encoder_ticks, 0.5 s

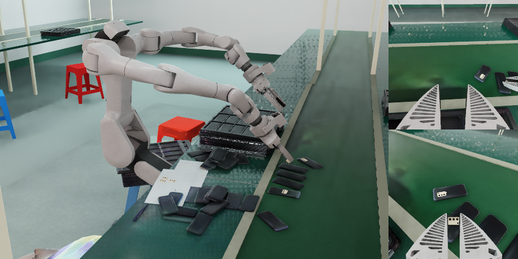R joints -3 -7 -105 -46 98 -31 -4, 757 81 45, 54 38 -75, 57 -82 0, 26. L joints -2 80 88 -110 -112 37 35, 675 336 194, 71 -4 -70, -6 -100 0, 60. Camera 953 -1671 799, -32 88 -34, 94 34 0
2016,1966,854,1527,3169,1691,2001,26,2031,2958,3054,793,773,2470,2442,60

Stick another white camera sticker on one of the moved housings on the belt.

2005,1967,850,1530,3163,1700,2003,22,2031,2958,3054,793,773,2470,2442,60
